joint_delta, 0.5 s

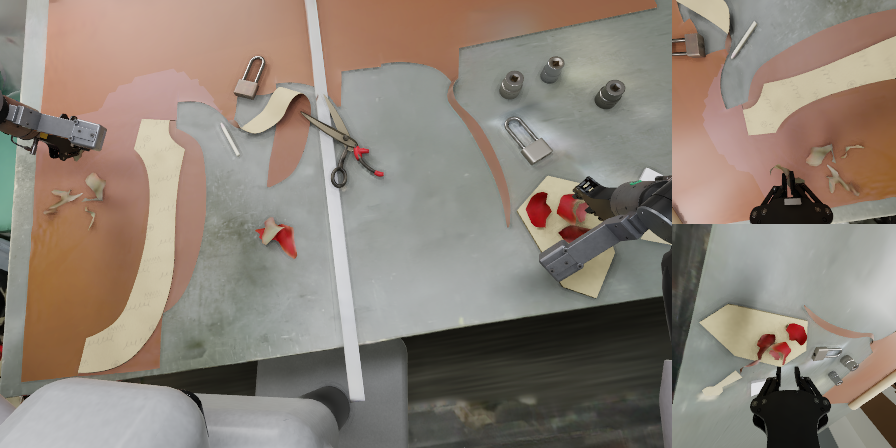R joints 137 93 -135 -88 -16 -42 67, 413 -520 86, 36 0 -93, 71 65 27, 24. L joints -112 51 130 -60 -19 -11 -67, 545 436 78, 19 1 -98, -96 22 -19, 5. Camera 148 -206 852, 28 14 -95, 4 -99 -13

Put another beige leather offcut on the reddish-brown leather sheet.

R500500500500500500500499 L530502504532503474521495
